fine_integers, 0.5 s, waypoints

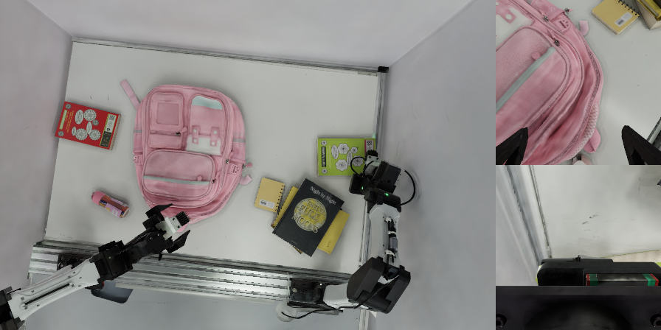R 397 -499 22, 26 0 -96, 6 100 1, 0. L 209 87 140, 44 -44 -78, -77 -63 -8, 96. Camera 357 -126 1174, 4 1 -100, 10 -99 -1
39658,-49852,2159,825,28741,93,0,20879,8739,13963,24915,-12290,9171,9560

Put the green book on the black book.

42184,-49320,2434,739,28786,-12,0,20873,8721,13985,24908,-12287,9174,9560
